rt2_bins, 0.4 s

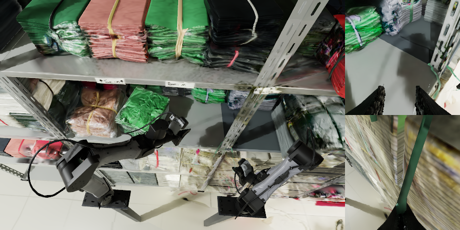R 211 -334 -98, 59 58 -56, 69 -72 -2, 2. L 294 -42 189, 57 -75 -34, -79 -61 1, 32. Camera -147 1 954, 55 3 -83, 6 -100 1

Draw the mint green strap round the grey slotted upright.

0 128 128 127 128 128 129 255 128 128 127 128 128 128 166
